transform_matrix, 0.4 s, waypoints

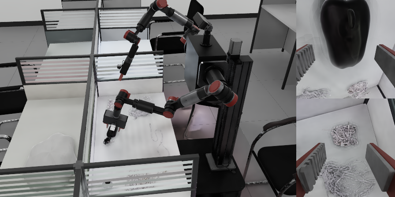R 495 -216 246, 40 -10 -91, -26 -97 -1, 46. L 563 80 48, 15 -40 -91, 93 -24 26, 70. Camera 500 1558 1275, -9 -82 -56, -99 11 0
right matrix: 0.881 -0.260 0.396 0.495 -0.241 -0.966 -0.096 -0.216 0.408 -0.011 -0.913 0.246; gripper: 0.046
left matrix: 0.320 0.935 0.155 0.563 0.887 -0.238 -0.396 0.080 -0.333 0.264 -0.905 0.048; gripper: 0.070

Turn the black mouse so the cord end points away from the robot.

right matrix: 0.881 -0.260 0.396 0.496 -0.242 -0.965 -0.097 -0.216 0.407 -0.011 -0.913 0.246
left matrix: 0.327 0.930 0.166 0.567 0.885 -0.240 -0.399 0.070 -0.331 0.277 -0.902 0.027
